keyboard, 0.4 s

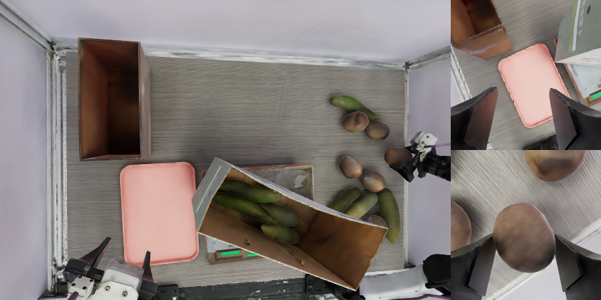R 709 786 -34, -37 86 35, 65 -3 76, 69. L -86 471 -172, 29 64 72, 93 0 -38, 65. Camera 852, 17 99 -1, 99 -17 0

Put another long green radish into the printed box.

R> a2 f9 s4 k1 x35
